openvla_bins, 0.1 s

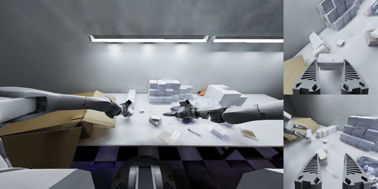R 238 154 735, -54 15 83, 77 -32 56, 107. L -132 160 802, 9 22 97, 73 65 -21, 107. Base. Camera 654, 0 -86 -50

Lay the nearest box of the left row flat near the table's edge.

128 128 128 128 128 128 230 129 131 126 128 131 142 213 128 128 128
